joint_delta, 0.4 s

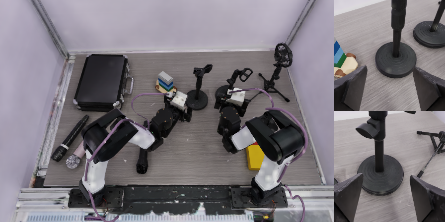R joints 27 103 24 74 46 3, 388 -240 104, 95 -32 -7, -32 -95 2, 70. L joints -49 115 45 66 -18 0, 370 -41 108, 86 -51 -7, -51 -86 -1, 70. Camera -159 12 964, 49 2 -87, 0 -100 -3

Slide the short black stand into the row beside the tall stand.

done
